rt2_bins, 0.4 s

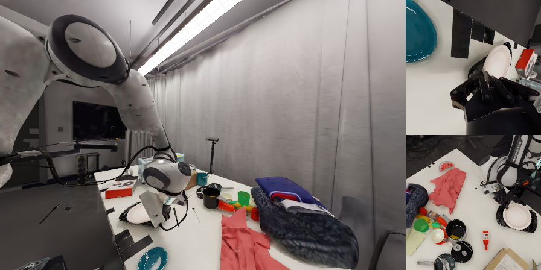R 423 144 50, -10 56 -82, -14 81 57, 11. Camera 182 -409 480, 72 69 -3, 69 -72 2

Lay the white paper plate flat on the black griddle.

0 128 128 128 128 127 127 186
